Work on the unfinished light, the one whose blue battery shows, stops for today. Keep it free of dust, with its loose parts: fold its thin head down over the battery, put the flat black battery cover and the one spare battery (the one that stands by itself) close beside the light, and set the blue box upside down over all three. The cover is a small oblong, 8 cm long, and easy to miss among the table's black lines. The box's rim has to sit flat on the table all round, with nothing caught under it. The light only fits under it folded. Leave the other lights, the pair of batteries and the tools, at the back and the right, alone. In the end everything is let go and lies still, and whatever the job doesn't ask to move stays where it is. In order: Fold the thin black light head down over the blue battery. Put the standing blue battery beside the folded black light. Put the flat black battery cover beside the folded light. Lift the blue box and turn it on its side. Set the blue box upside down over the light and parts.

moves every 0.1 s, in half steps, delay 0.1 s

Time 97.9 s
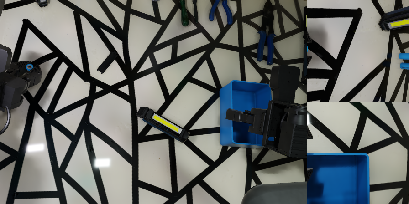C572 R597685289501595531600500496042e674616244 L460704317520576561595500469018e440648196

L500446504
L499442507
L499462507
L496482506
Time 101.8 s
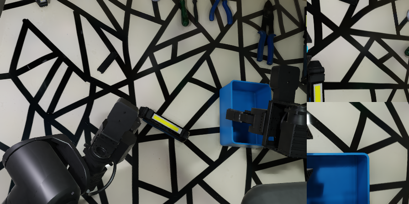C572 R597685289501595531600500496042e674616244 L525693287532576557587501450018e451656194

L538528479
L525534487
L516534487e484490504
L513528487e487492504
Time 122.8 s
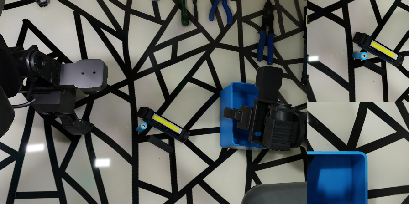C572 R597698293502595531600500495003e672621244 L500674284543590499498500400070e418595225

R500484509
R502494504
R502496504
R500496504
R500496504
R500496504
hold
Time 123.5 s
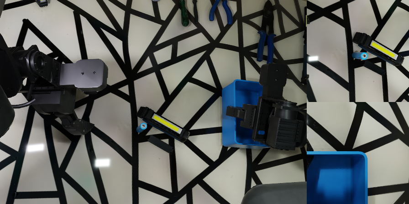C572 R597695294501595532600500496003e673619244 L500674284543590499498500400070e418595225

hold
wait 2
R499480503499498516498
R498460505498496532498
R512452514501498533498
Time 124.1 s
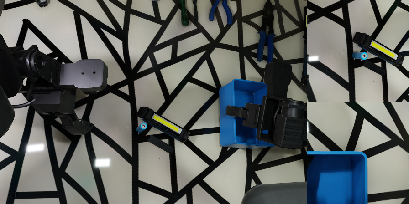C572 R596692294492595531599510497003e675614242 L500674284543590499498500400070e418595225

R513456512500498531498
R514460511498498532498
R515462513498500532498
R521466516500500531498
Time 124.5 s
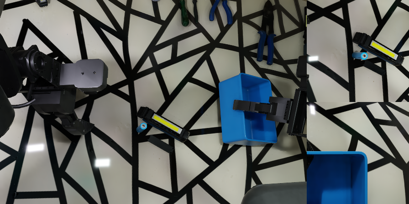C572 R595683296466589529593536500003e682595233 L500674284543590499498500400070e418595225

R518468513499498534498
R520474513498500532498
R520478513498500532498
R519484511496500533498
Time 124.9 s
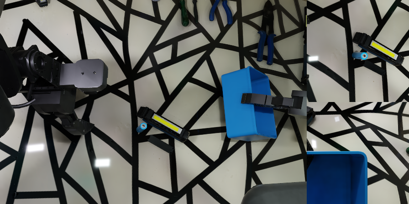C572 R597676298443577527581559501003e683583226 L500674284543590499498500400070e418595225

R521488512497500535498
R520492513499498534498
R521498512496498533498
R517502512496498536498
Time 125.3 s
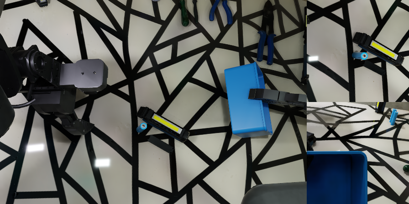C572 R599672300424560525562578503003e683582225 L500674284543590499498500400070e418595225

R517504512497500535498
R516510510497500535498
R515514508496498536498
R516520510496498536498
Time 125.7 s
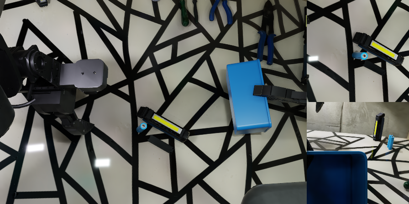C572 R602672302410537523539592503003e683590229 L500674284543590499498500400070e418595225

R517520512497498535498
R514524511496498536498
R513526513496498536498
R509530509496500524498
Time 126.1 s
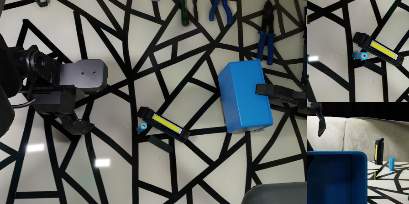C572 R605675304403513519513599502003e680604236 L500674284543590499498500400070e418595225

R505530506497502513498
R503520501499500507498
R500516500498500505498
R500512500e491528500
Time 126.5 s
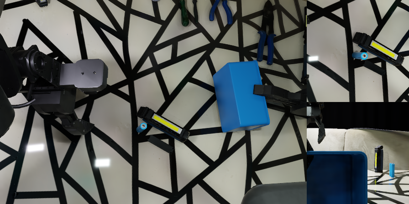C572 R606680305402504519504600501003e677613239 L500674284543590499498500400070e418595225

R500514500498500505498e491528500
R501512502499502507498
R501512502
R501508502500500504498
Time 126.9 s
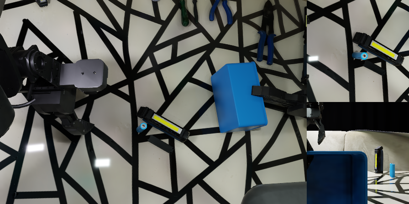C572 R606683305402502519502600500003e675617240 L500674284543590499498500400070e418595225

hold
hold
hold
hold
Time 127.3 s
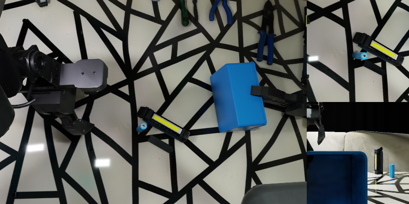C572 R606683306402500519500600500003e675619240 L500674284543590499498500400070e418595225

R499498498500500500528
R500498500500500500528
R502502499500500500523
R502504499500500500509
hold
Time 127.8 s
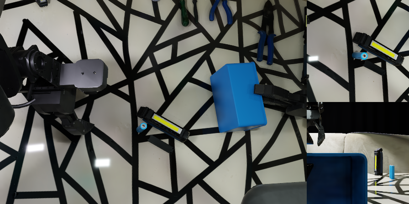C572 R606683306402500519500600501028e675618240 L500674284543590499498500400070e418595225

hold
hold
hold
R502500499502500495540
R503500501501500488540
